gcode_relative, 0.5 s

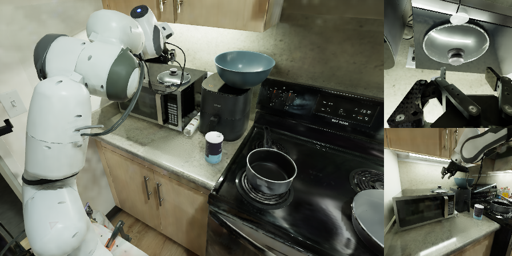R 776 207 411, 66 17 -73, -25 97 1, 66. Camera -117 -436 771, 71 39 -58, 48 -88 0

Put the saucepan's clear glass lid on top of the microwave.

M2
